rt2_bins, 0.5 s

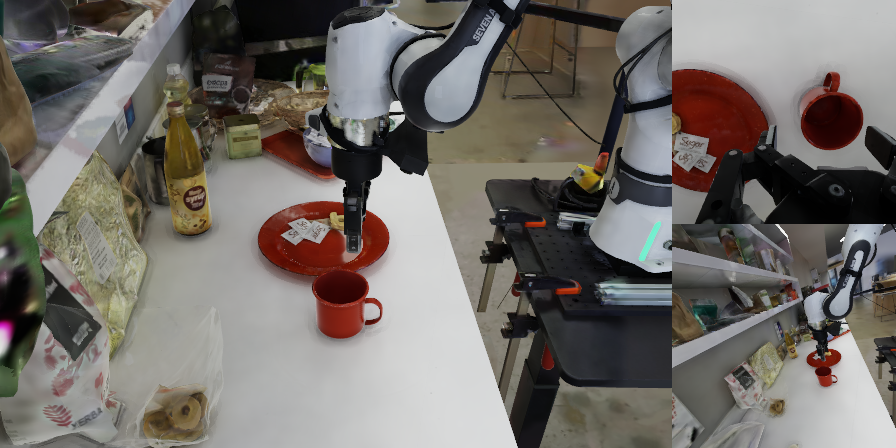R 494 98 156, -1 0 -100, 11 99 0, 87. Camera 527 891 701, 0 -84 -55, -100 0 0

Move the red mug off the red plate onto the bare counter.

0 128 128 128 128 128 128 1
